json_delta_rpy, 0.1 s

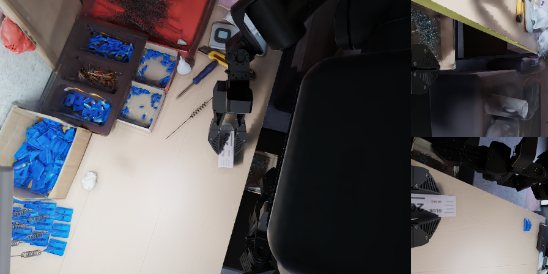R 155 -89 43, -15 66 -73, 98 21 -2, 36. L 6 -68 -55, -4 -85 -53, -100 5 0, 2. Camera 178 30 772, 5 -18 -98, -97 -25 0

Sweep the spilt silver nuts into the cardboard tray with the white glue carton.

{"right": {"position": {"x": 2.7, "y": -1.9, "z": -0.4}, "rotation": {"roll": 0.1, "pitch": 0.1, "yaw": 0.1}, "grip": 0.23}, "left": {"grip": 0.00}}
